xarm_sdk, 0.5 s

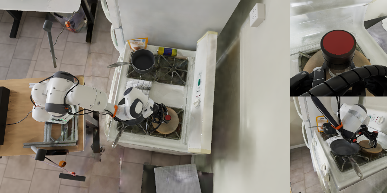R 738 -135 102, 67 -41 -62, -52 -85 0, 41. Camera 587 -358 1457, 1 27 -96, 100 -6 0
arm.set_servo_cartesian([738.4, -134.9, 101.7, -179.8, -52.0, -31.6])
arm.set_gripper_position(388)

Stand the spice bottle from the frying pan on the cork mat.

arm.set_servo_cartesian([736.6, -133.7, 99.2, -180.0, -51.6, -31.3])
arm.set_gripper_position(715)
